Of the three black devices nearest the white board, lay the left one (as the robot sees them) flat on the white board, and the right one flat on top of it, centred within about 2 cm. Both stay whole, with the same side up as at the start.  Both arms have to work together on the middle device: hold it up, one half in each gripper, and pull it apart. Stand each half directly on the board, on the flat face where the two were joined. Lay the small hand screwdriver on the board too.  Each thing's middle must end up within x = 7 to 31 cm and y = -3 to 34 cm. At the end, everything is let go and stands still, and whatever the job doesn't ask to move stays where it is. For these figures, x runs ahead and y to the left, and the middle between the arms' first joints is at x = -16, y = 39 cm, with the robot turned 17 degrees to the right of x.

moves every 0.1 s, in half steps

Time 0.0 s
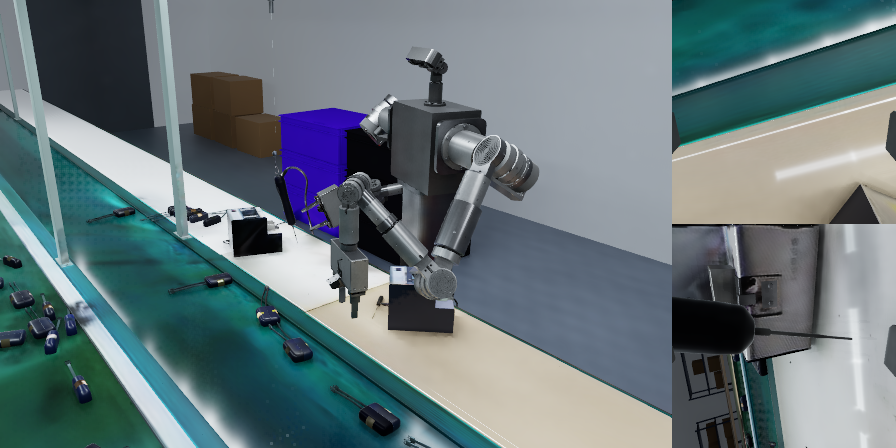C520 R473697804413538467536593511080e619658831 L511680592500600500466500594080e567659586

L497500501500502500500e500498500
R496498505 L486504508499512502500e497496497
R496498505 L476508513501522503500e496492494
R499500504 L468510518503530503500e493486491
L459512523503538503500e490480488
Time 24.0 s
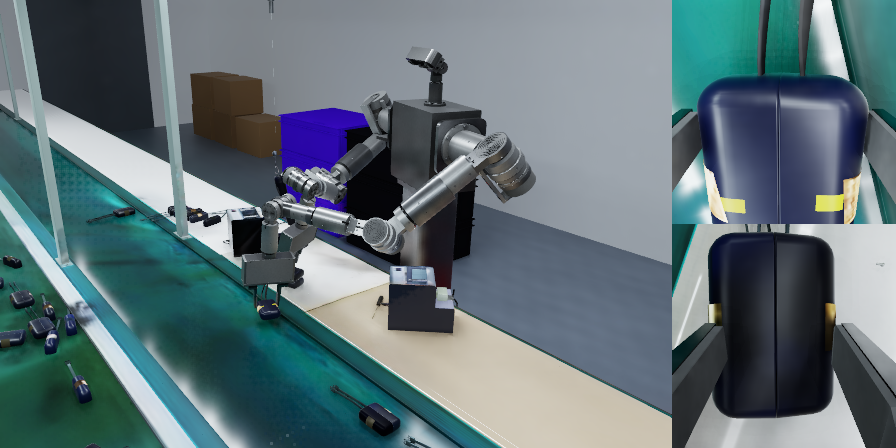C520 R465701708476593527554490584040e502654761 L450712657491599506594507533061e532641625

R498474499 L498482499
R499488497 L498490499
hold
hold
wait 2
R502500494498494499500e499502502
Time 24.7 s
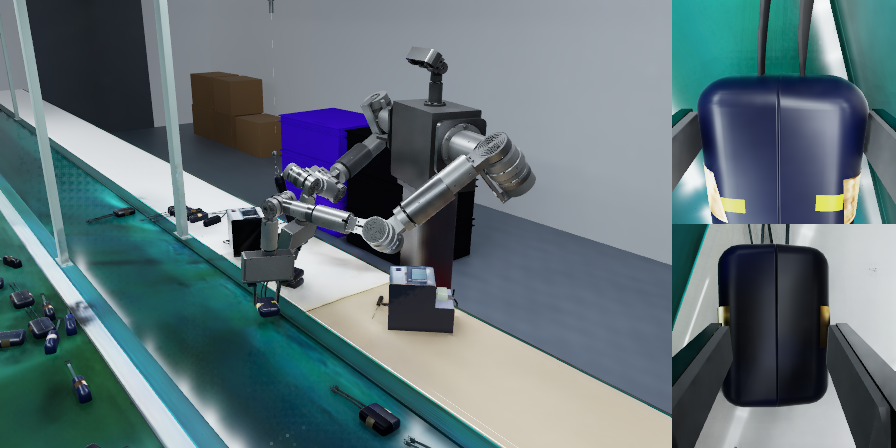C520 R465698708475593526553491584036e502653761 L450710657491599506594507533061e531640625

R508502479496480500500e500506504
R517504459493464502500e502510507
R532508442493446502500e505514508
R550510429492432504500e507520511
R573512423492420505500e507524515
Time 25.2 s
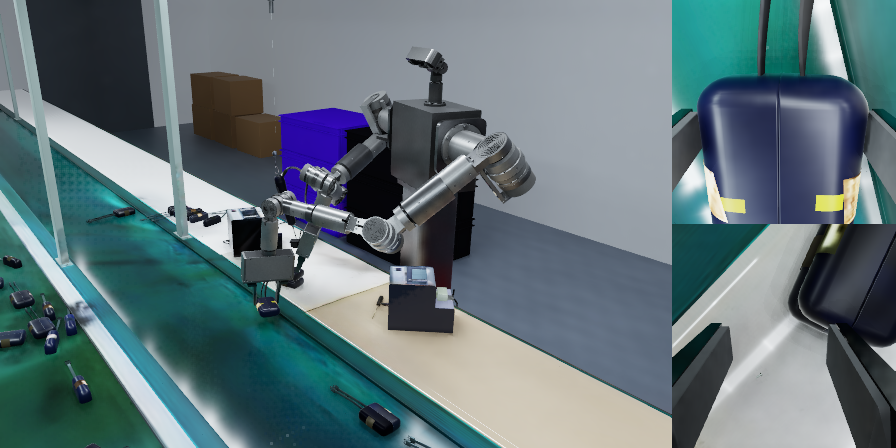C520 R475699692466594504505498600036e502656763 L450710657491599506594507533061e531640625

R599516424493412506500e508526518
R624522431495408507500e508526518
R645526443496406505500e508524520
R657528462498408506500e508524520
R658528482498414506500e508522518
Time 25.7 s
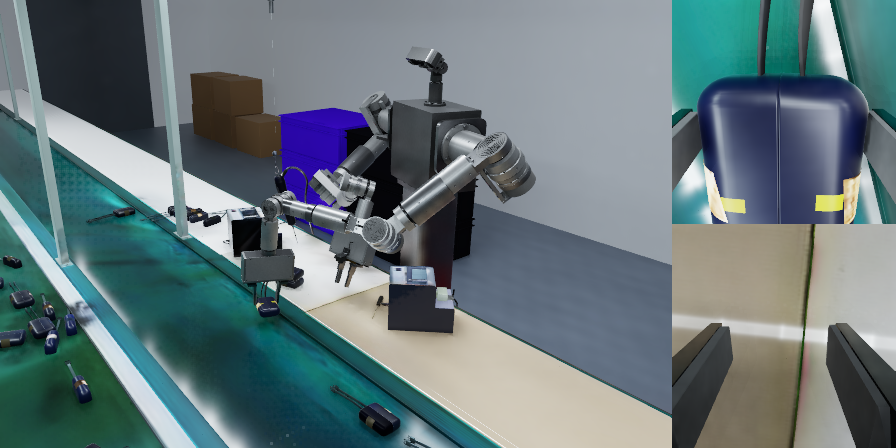C520 R512704676474592470425500567036e504662767 L450710657491599506594507533061e531640625

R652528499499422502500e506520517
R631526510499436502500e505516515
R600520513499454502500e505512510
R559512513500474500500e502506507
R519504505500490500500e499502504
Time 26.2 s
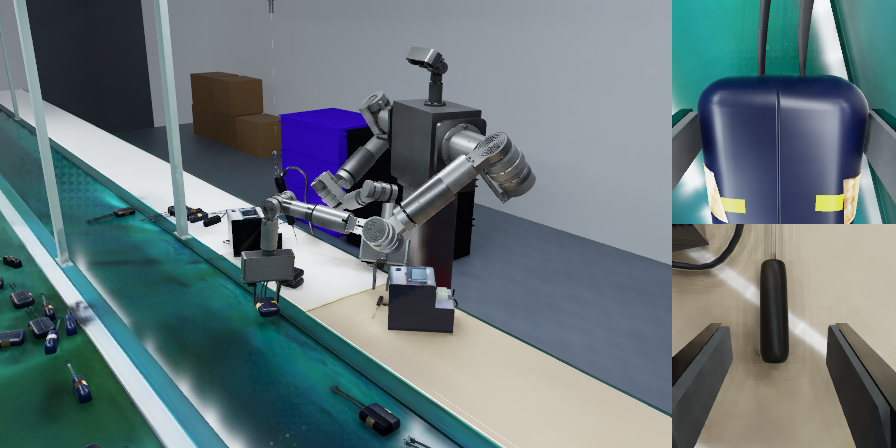C520 R539709678489591461404500527036e506665770 L450710657491599506594507533061e531640625

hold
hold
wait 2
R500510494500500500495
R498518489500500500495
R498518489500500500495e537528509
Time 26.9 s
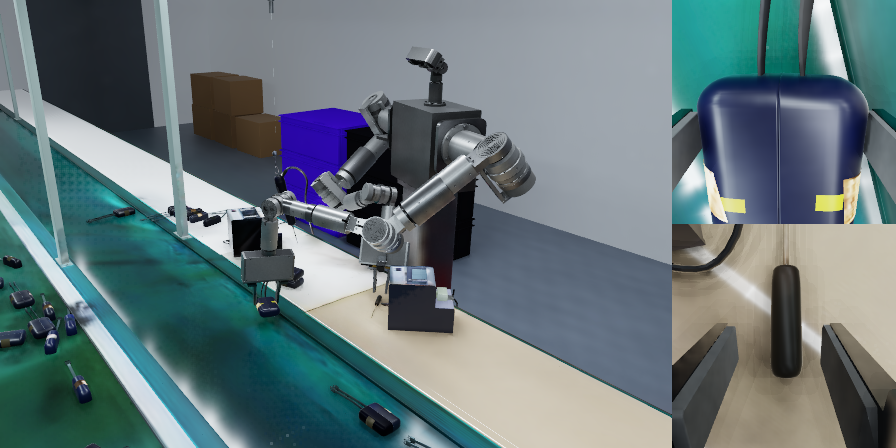C520 R538711677489591461404499526031e506666770 L450710657491599506594507533061e531640625

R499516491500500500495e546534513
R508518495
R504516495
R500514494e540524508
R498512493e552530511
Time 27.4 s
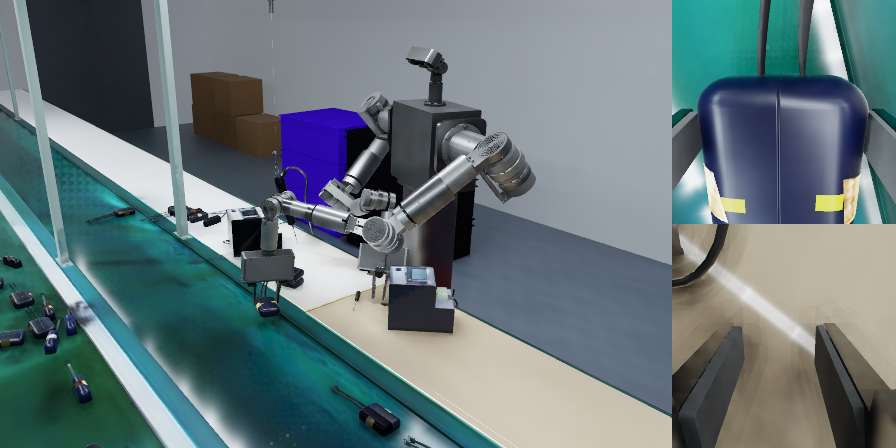C520 R537716674488591461403498526027e515672773 L450710657491599506594507533061e531640625

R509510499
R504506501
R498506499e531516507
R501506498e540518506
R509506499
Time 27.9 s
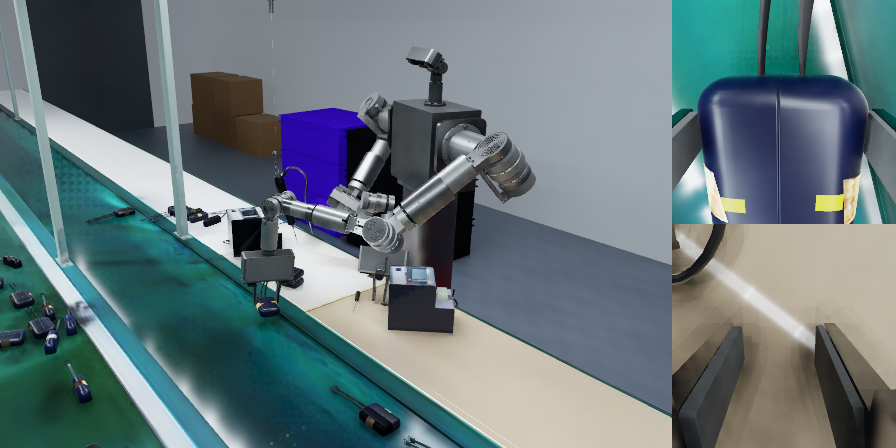C520 R537717674488591461404499526027e523676774 L450710657491599506594507533061e531640625

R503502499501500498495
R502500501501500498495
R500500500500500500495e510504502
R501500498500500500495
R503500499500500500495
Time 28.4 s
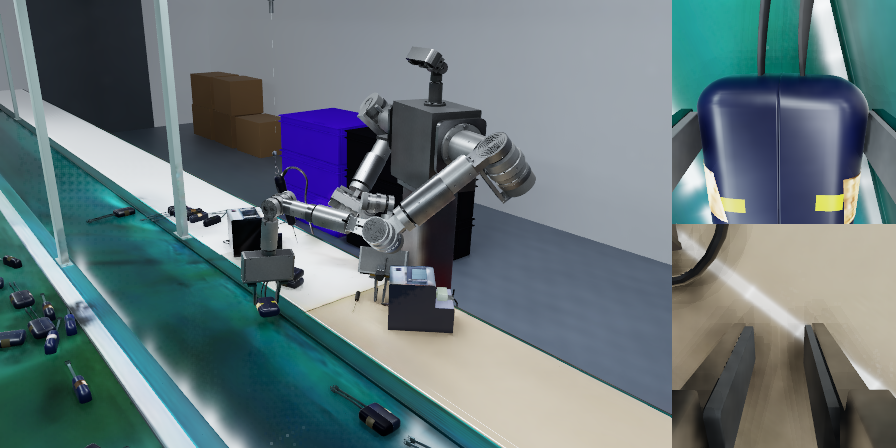C520 R537717674489591461404499526019e524676774 L450710657491599506594507533061e531640625

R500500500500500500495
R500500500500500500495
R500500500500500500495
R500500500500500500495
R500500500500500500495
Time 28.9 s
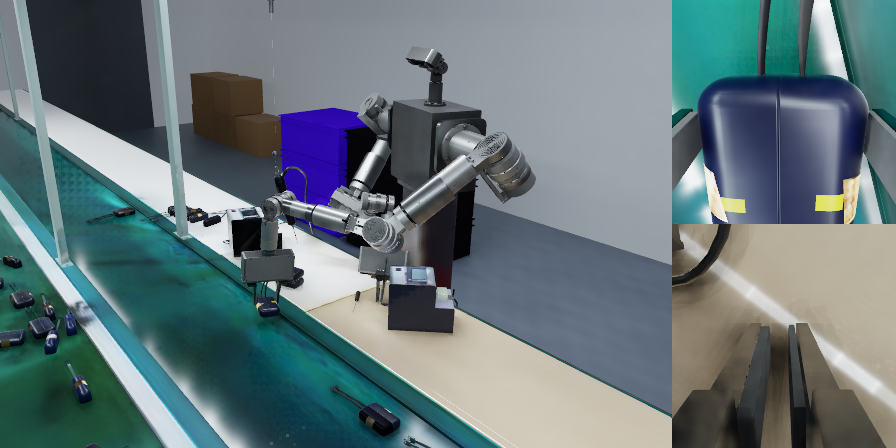C520 R538717674489591461404500526005e524676774 L450710657491599506594507533061e531640625

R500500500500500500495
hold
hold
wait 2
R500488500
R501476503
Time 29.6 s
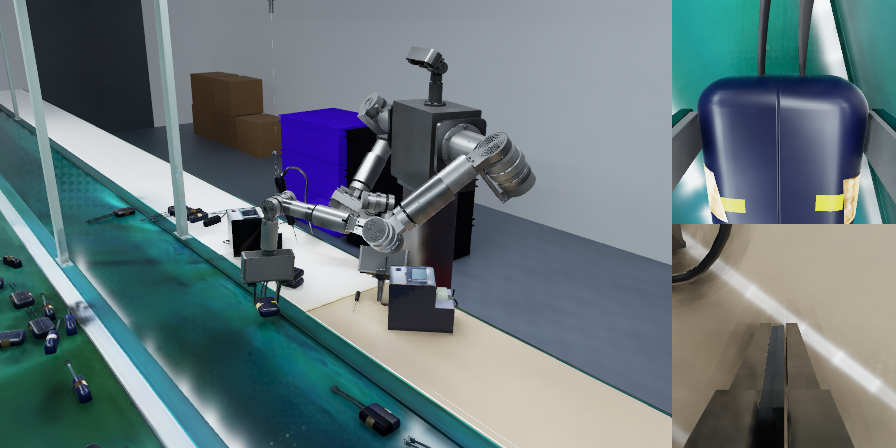C520 R538716674489592462404500527000e525676774 L450710657491599506594507533061e531640625

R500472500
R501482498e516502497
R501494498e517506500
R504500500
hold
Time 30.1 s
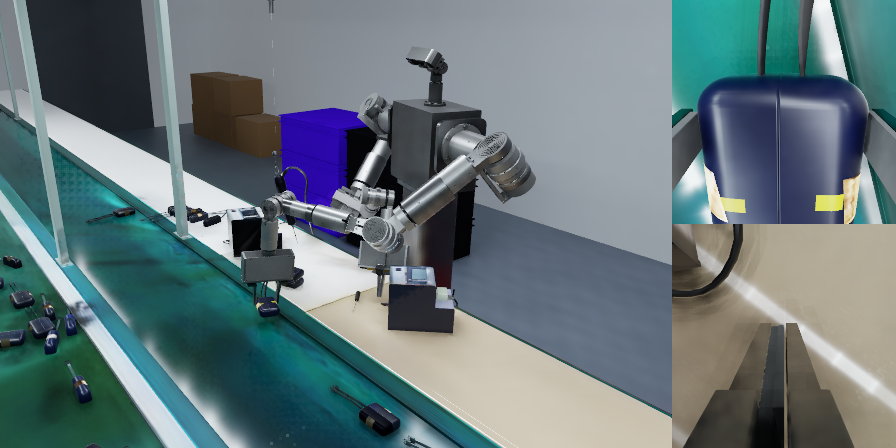C520 R538713674489591461404500527000e526676773 L450710657491599506594507533061e531640625

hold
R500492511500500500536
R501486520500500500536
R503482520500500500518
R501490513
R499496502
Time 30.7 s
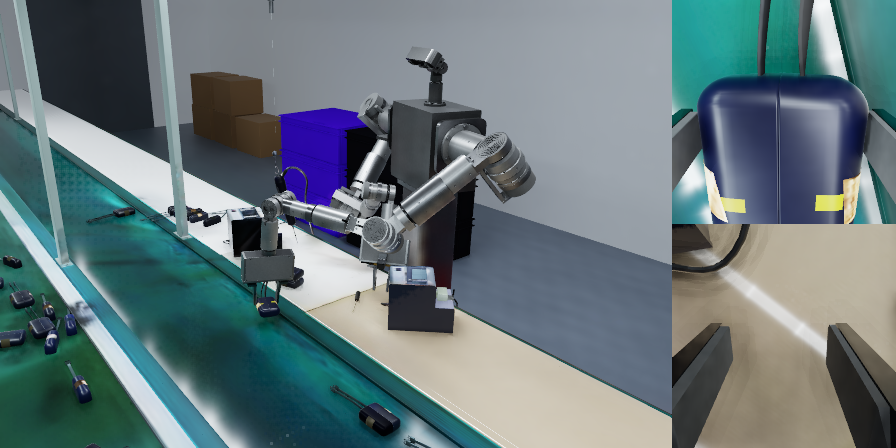C520 R539710677489591461403499526036e526677774 L450710657491599506594507533061e531640625

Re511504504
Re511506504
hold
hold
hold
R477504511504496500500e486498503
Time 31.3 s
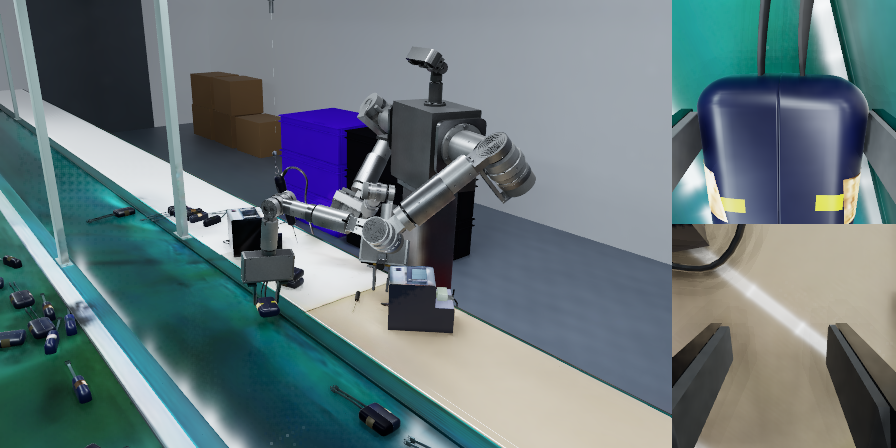C520 R538710677489591461404500526036e527677774 L450710657491599506594507533061e531640625

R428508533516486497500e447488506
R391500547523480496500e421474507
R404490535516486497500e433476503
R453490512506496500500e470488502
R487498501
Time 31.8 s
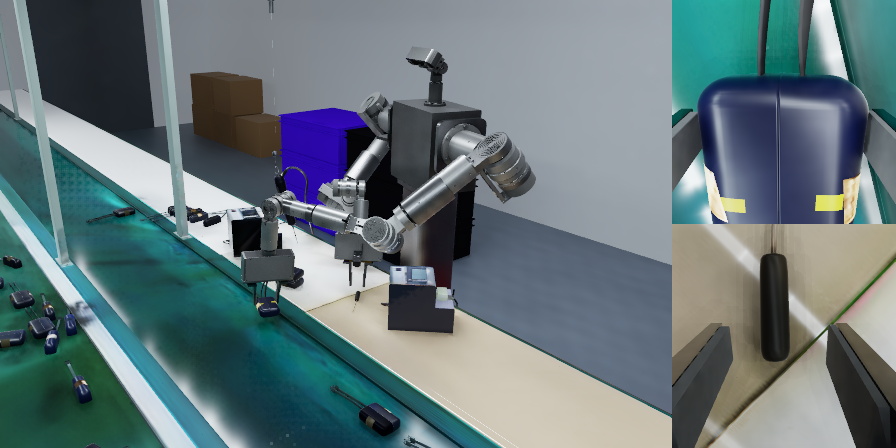C520 R520709685496596473401500514036e514673775 L450710657491599506594507533061e531640625

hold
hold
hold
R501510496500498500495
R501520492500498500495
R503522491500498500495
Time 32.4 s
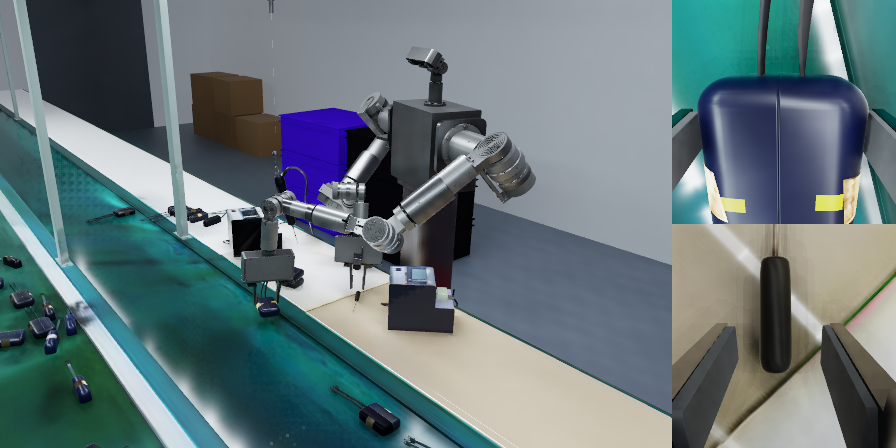C520 R521712684496596473401500513030e514673775 L450710657491599506594507533061e531640625

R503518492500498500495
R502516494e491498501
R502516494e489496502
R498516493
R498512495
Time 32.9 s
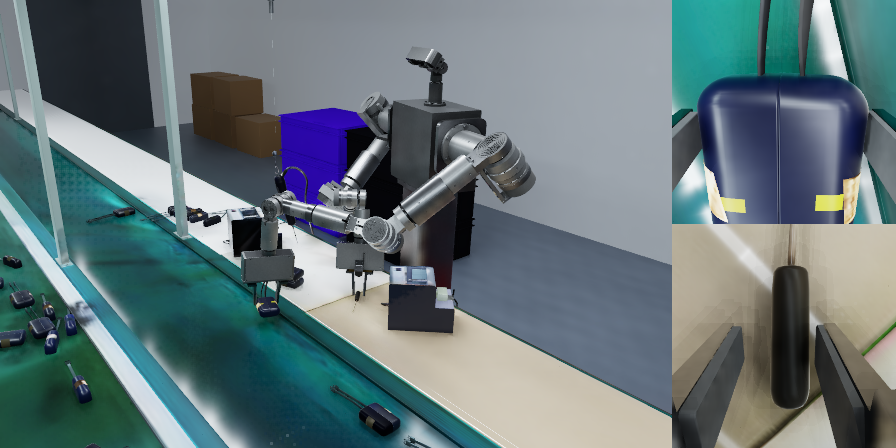C520 R522716682497596473401500512027e514673776 L450710657491599506594507533061e531640625

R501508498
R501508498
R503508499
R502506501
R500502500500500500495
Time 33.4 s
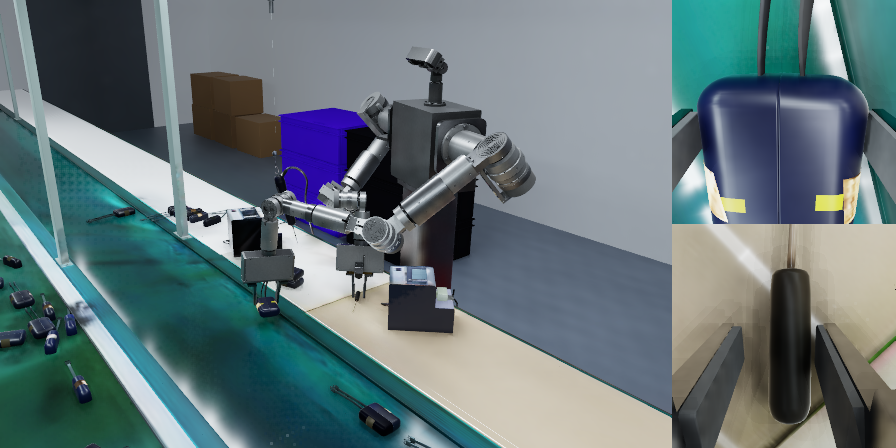C520 R522718682496596473401500512025e514673776 L450710657491599506594507533061e531640625

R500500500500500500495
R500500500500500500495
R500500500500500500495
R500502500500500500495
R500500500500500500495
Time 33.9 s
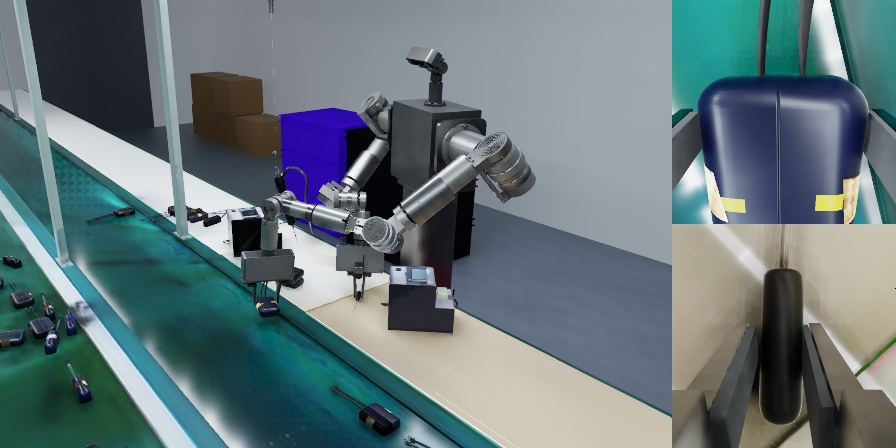C520 R522718682496596473401500512016e514673776 L450710657491599506594507533061e531640625

R500500500500500500495
R500500500500500500495
R500500500500500500495
R500500500500500500495
R500488500500500500508
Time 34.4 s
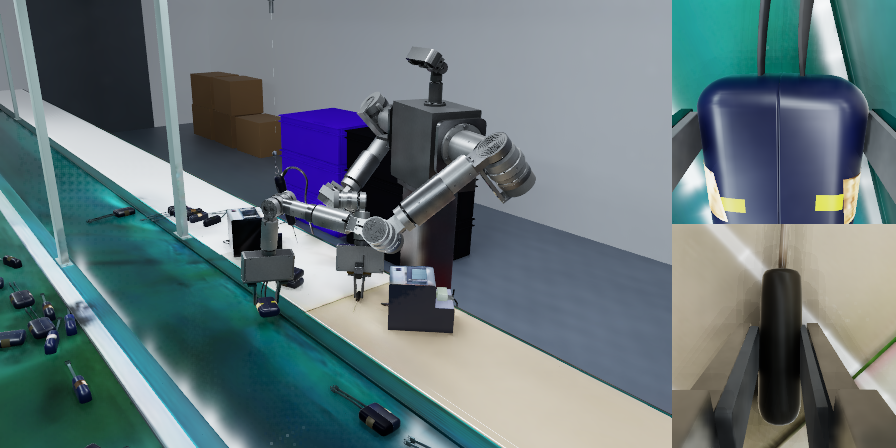C520 R522718682496596473401500512015e514673776 L450710657491599506594507533061e531640625

R501476498
R499472497
R499476497
R499488497
hold
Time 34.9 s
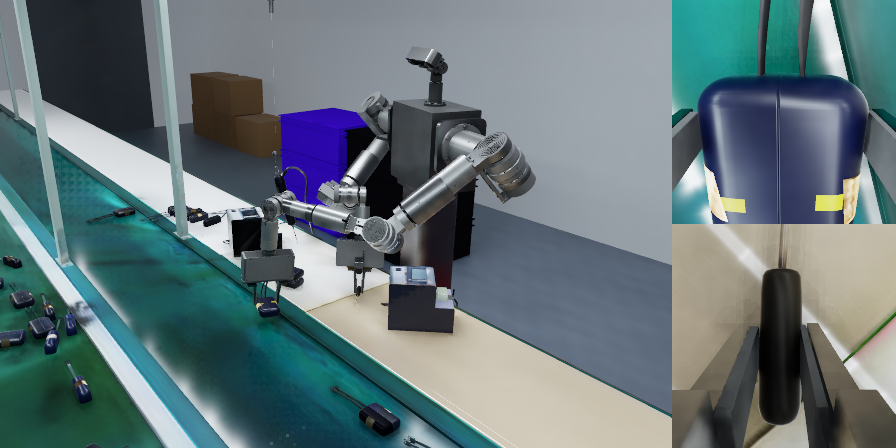C520 R522713682496596473401499512015e513672775 L450710657491599506594507533061e531640625

hold
hold
R496500516499498497500e499508515
R483500558500490496500e496528550
R465502611500480494500e498548593
R453504649500476496500e503556625
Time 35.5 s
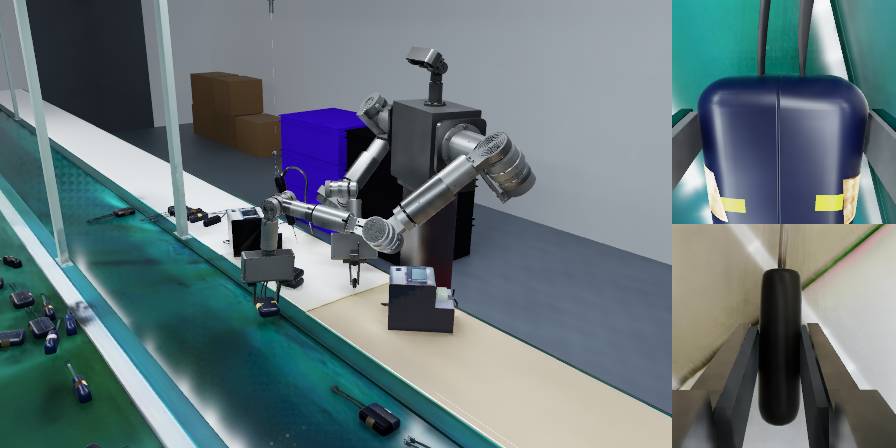C520 R517712697502596472400502499015e513678786 L450710657491599506594507533061e531640625

R451506667499478502500e509552638
R460508654500482504500e514538624
R476508604503490503500e510522583
R490506543e505508534
R497502508
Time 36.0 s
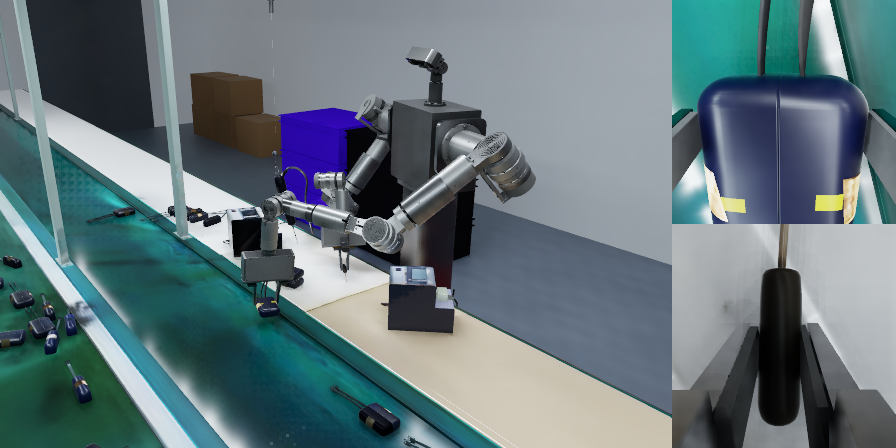C520 R510713724504596473401500487015e515685808 L450710657491599506594507533061e531640625

hold
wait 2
R499510502
R499520502
R503522503
R501512503
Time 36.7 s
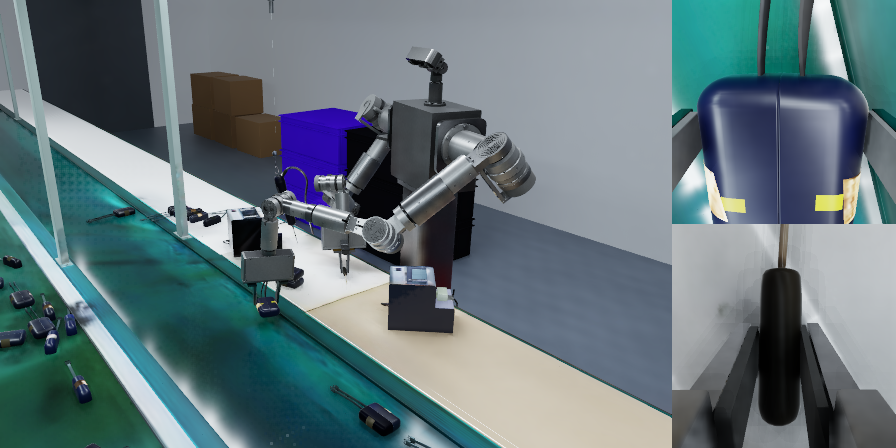C520 R511715723504596473401500487015e516686810 L450710657491599506594507533061e531640625

R499510502
R500512500
R501510503500500500514
R499504502500500500512
R500500500
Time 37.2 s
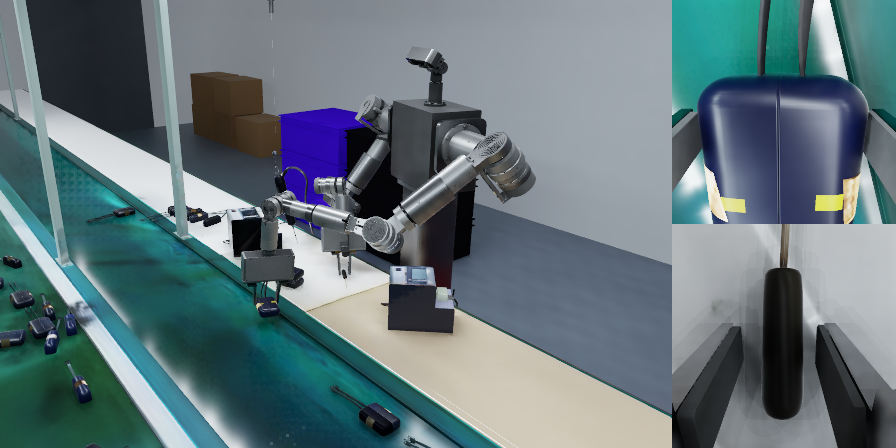C520 R511717724504596473401500487027e516686811 L450710657491599506594507533061e531640625

hold
hold
hold
R500488500500500500529
R501476498500500500529
R499474497500500500509
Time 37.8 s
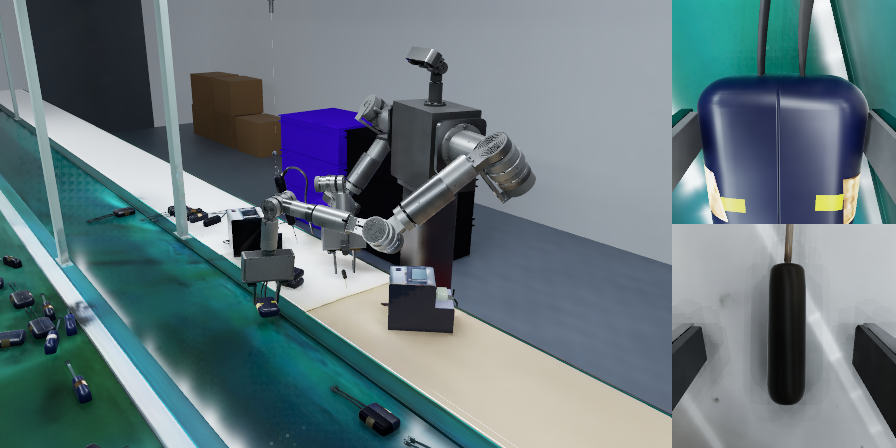C520 R511715724504596474401501487056e516686810 L450710657491599506594507533061e531640625

R500472496
R500470496
R500482496
R499494497
hold
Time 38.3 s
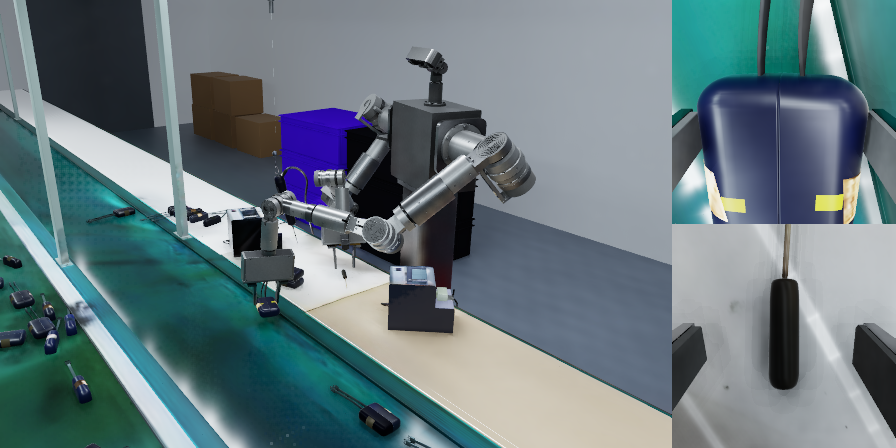C520 R511711724504596473401500487056e514685807 L450710657491599506594507533061e531640625

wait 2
R501498496498502499500e503502499
R506496485494508498500e511504498
R512494468489516496500e523508496
R517488453483524494500e535510492
R522482442478532490500e547512490
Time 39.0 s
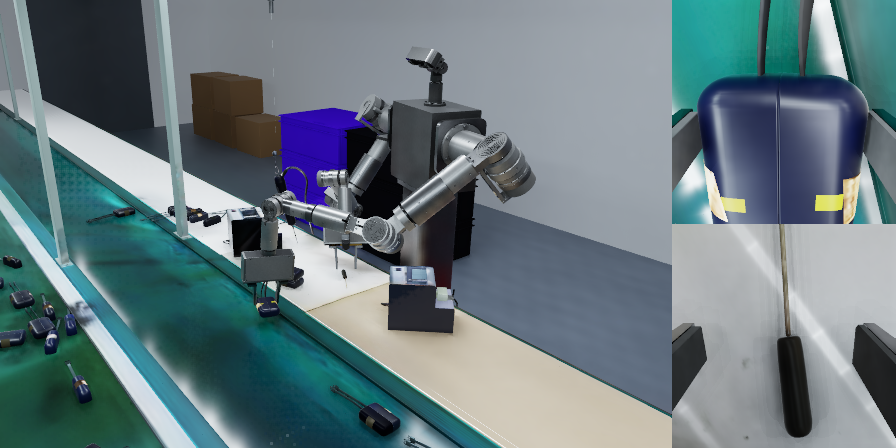C520 R512708715502593463400503503056e520686805 L450710657491599506594507533061e531640625

R523474432473538486500e555514489
R523466427471542481500e565514486
R519458426468548477500e572512484
R515448425465552474500e578510486
R509442429462552471500e585506484
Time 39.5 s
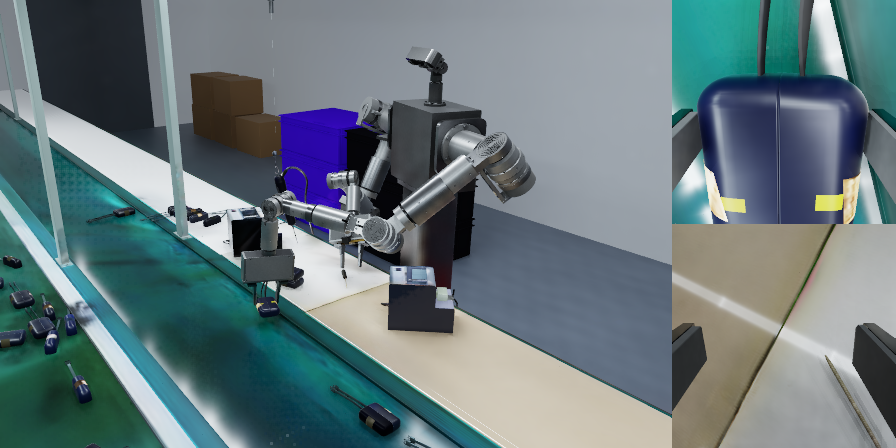C520 R515696695495577436414530542056e537689801 L450710657491599506594507533061e531640625

R500436436461554468500e589504484
R492432448462556465500e589498484
R482428457460556464500e590494482
R471430468458556463500e589490484
R466434481461554462500e587484485
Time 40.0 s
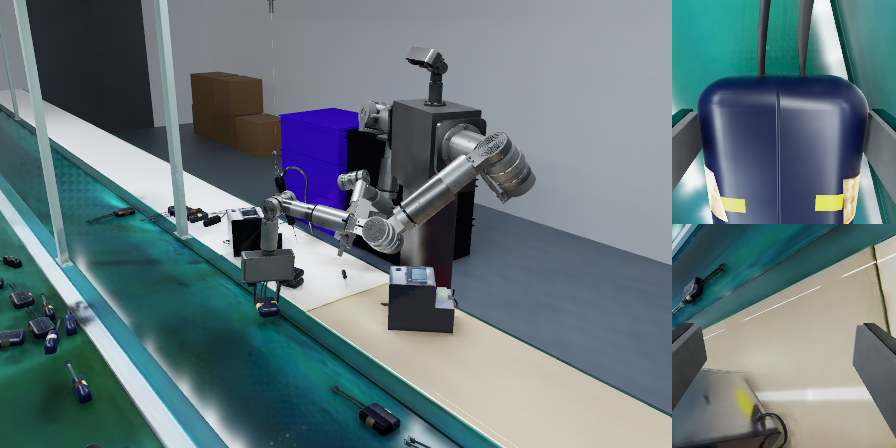C520 R508677683475552418462572558056e560688797 L450710657491599506594507533061e531640625

R462438494463550463500e581480483
R456442503461548466500e578478484
R455450513464544470500e573476487
R459460519468538471500e562476487
R462466522471534474500e554476488
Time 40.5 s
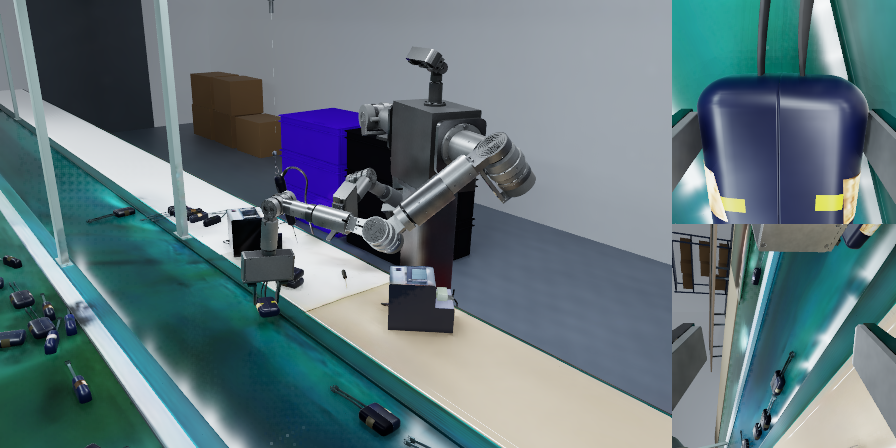C520 R497663684455536418505593538056e577683794 L450710657491599506594507533061e531640625

R466472524475530480500e547478490
R473480522480524484500e537482492
R481488516487516489500e526486493
R490492509494508493500e515492495
R497498503e505496498
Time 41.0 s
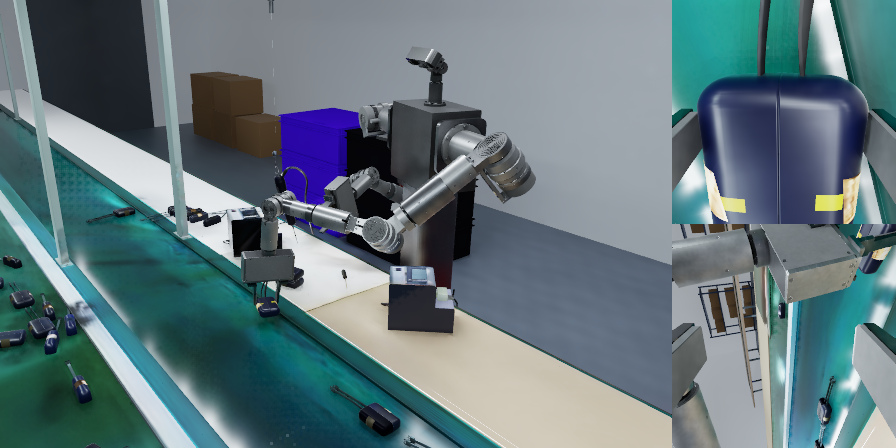C520 R490658689443529423523595520056e585679791 L450710657491599506594507533061e531640625

hold
hold
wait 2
L501498503501498498490e499498502
L505488510503492497490e497494503
L506474517504484495490e494490504
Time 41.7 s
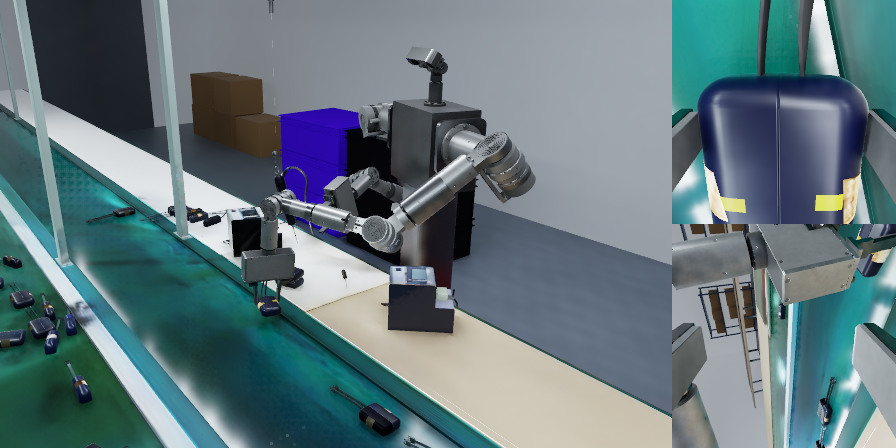C520 R490658689443530423523595520056e585679791 L451709658492599507593505536061e531640625

L510462525507478494490e492486505
L513450533507474494490e492484505
L517442536507470492490e490480509
L520436539508466490490e488476510
L521430540507464488490e487472512
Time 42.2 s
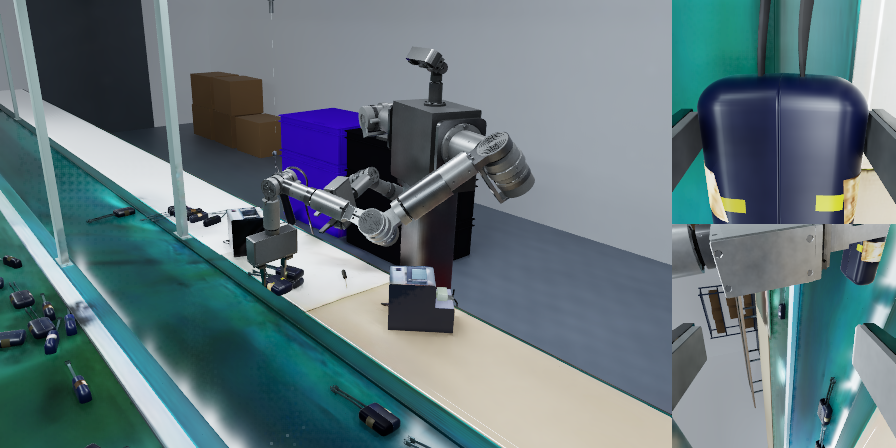C520 R490658689443530423523595520056e585679791 L456694667499599512577493564061e528634627

L525426541507466488490e486470514
L528426540505466487490e487472512
L530428535503466486490e489472513
L531428533502468488490e490474511
L530434528500470489490e492476510
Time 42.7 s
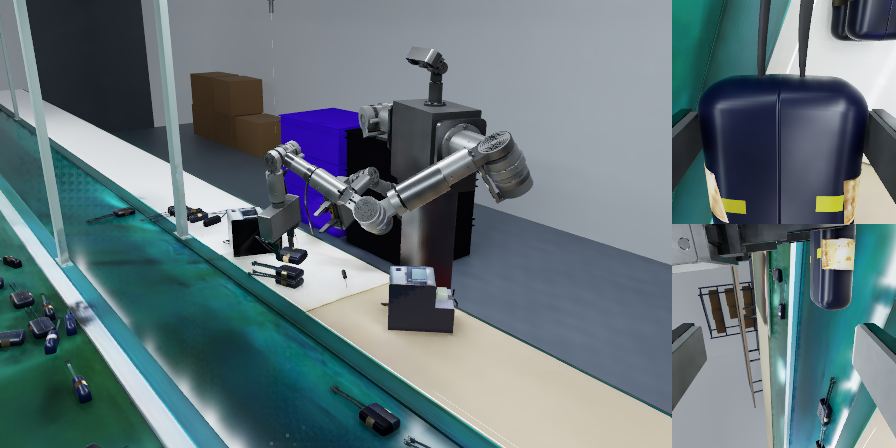C520 R490658689443530423523595520056e585679791 L465675676508598516549482586061e525627630

L530440524500474489490e492478510
L527448520499478491490e493480508
L520458516498482493490e495484507
L515470510500488496490e496488505
L509482505499494497490e499494504
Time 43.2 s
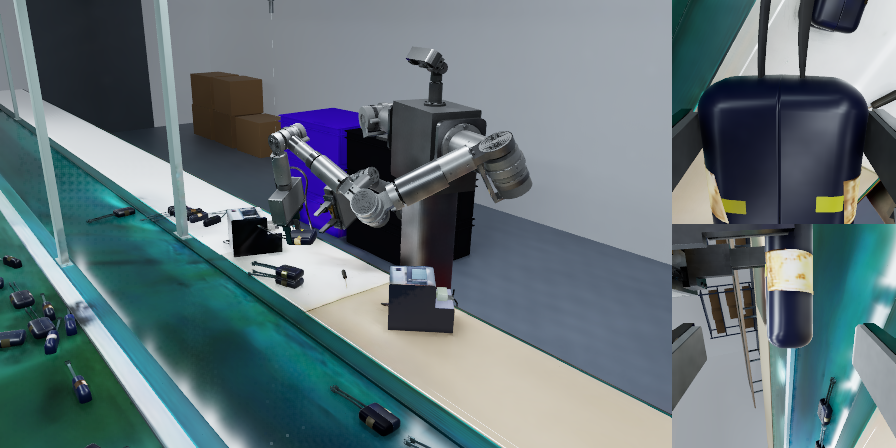C520 R490658689443530423523595520056e585679791 L471665680513598516531480593061e524623632

L502494501e499496502
hold
hold
hold
hold
R495504492500500500490
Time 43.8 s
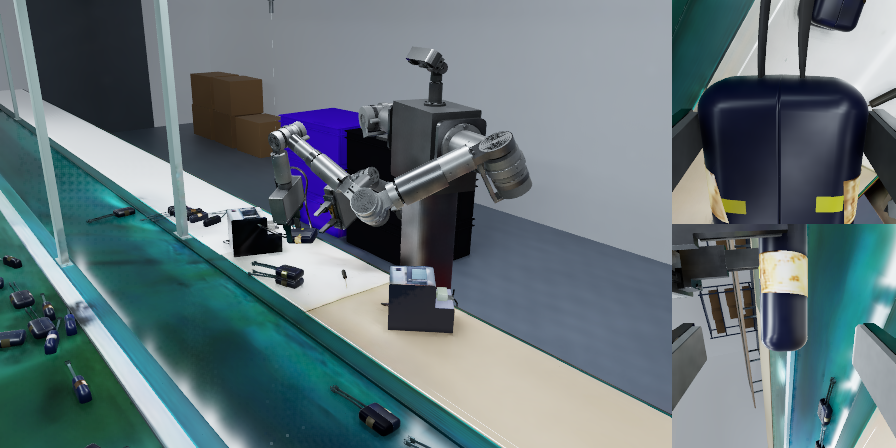C520 R490658689443530423523595520052e584679791 L471664680513598516531481593061e524622632

R487508482498500499490
R485510477e452522508
R485510477e438528511 Le499486480
R484508479 Le498482478
R490504488 L498498493
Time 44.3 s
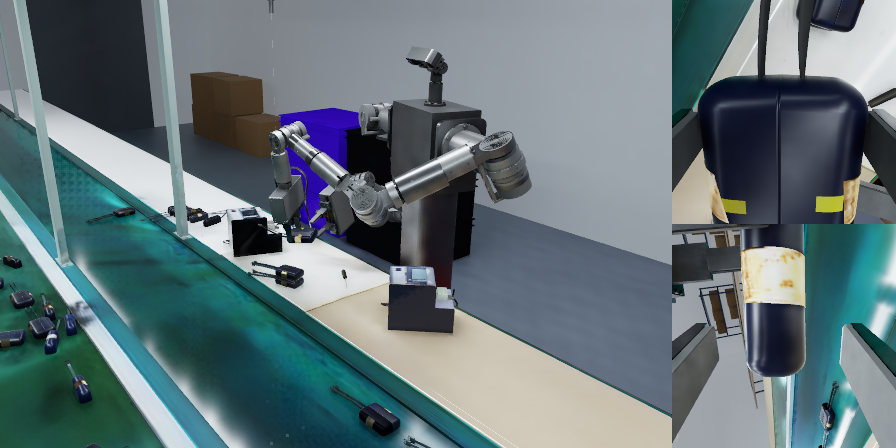C520 R486661684443530423524595519046e576682791 L471664680513598516531481593061e523620630

R490504488e454516509
R485508482e441520510
R482508479
R484508479 Le498486482
R487506482e454510502 Le498486482
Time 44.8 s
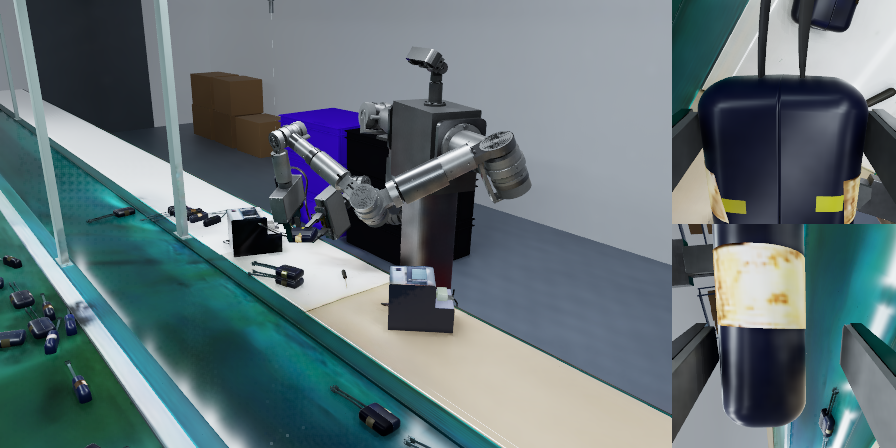C520 R483663679443529423525595518046e567685792 L471663681513598517531480593061e523619629

R493502491500500500469e460510509 L498500493
R494498498501500503469
R500502500500500500489
R500502500500500500489
R500502500500500500489
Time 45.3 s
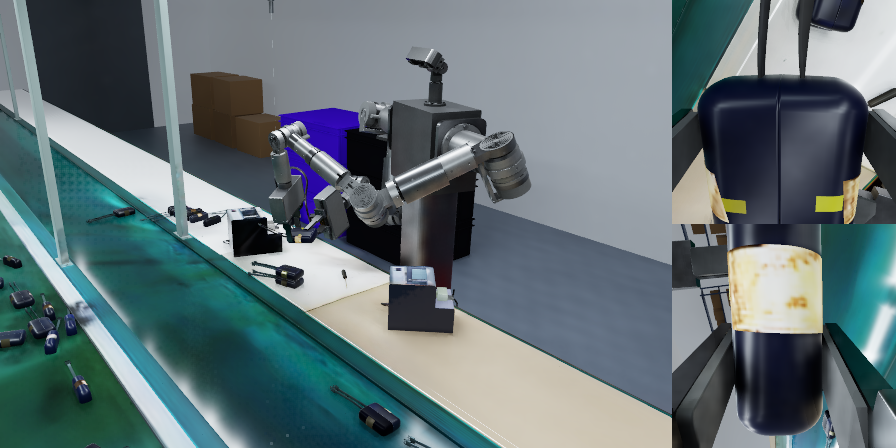C520 R482662678443529423523595518028e563686792 L471664681513598516531480593061e523618628

L500500500500500500514
L500500500500500500510
hold
hold
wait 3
L498490499
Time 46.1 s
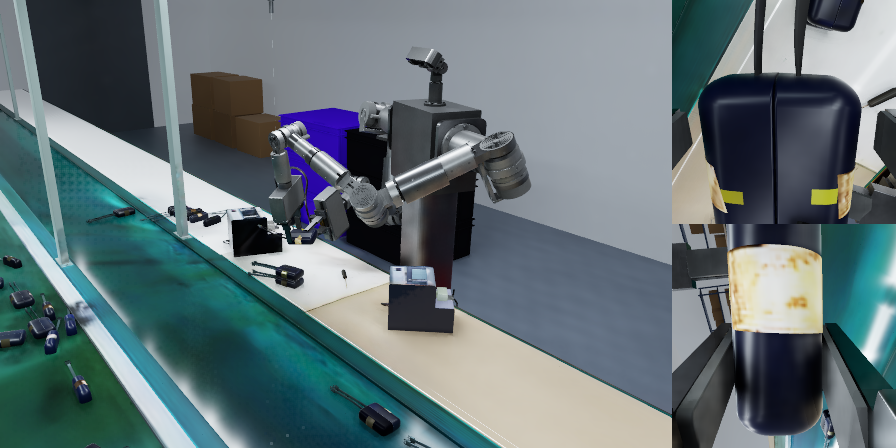C520 R482663678443529423524595519028e563686792 L471664681513598516531480593070e523618628

L497482497
Re470508512 L496480494
Re460510515 L496482494
R497496501 L495484496
L497486497
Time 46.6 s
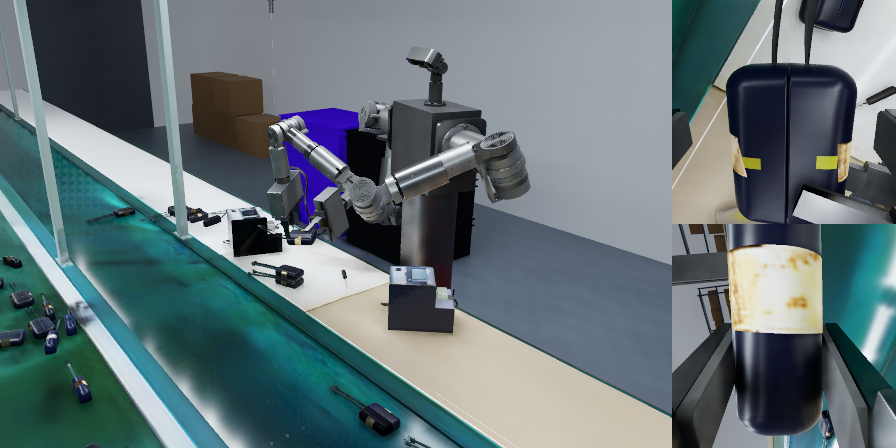C520 R482664678443530423524595519028e558687794 L470659679513598516530481593070e522615628

L499490497
Re458508514 L498490499500500500485
Re453510517 L500488500500500500485
L500488500
L500490500
